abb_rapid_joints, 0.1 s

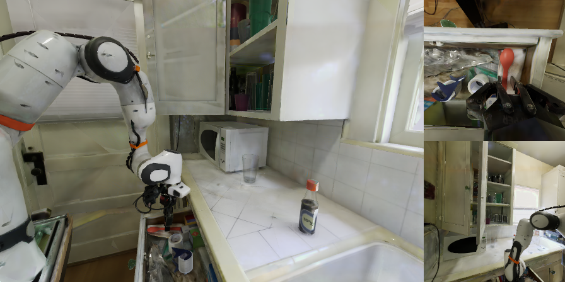R joints 10 36 2 -136 7 167 20, 433 97 -134, -11 3 -99, 28 96 0, 32. Camera 209 -572 390, 56 80 -20, 82 -57 0
MoveAbsJ [10.3,36.3,1.7,-136.0,6.7,167.1,20.4], vmax, fine, tool0;
g_MoveTo 31.5;

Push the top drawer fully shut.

MoveAbsJ [10.0,36.4,1.9,-135.9,7.3,167.4,20.1], vmax, fine, tool0;
g_MoveTo 31.7;
